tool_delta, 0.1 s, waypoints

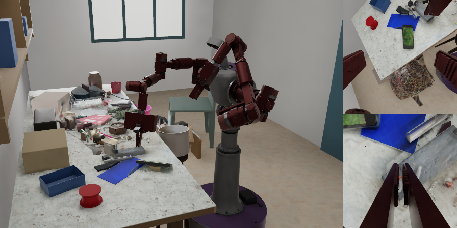R -171 732 1551, -10 94 -33, -96 0 29, 4. L 102 431 1421, -54 83 -17, 22 34 91, 92. Camera 790, 0 34 94, 100 0 0

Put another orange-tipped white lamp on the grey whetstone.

R500500500500500500497 L500498500
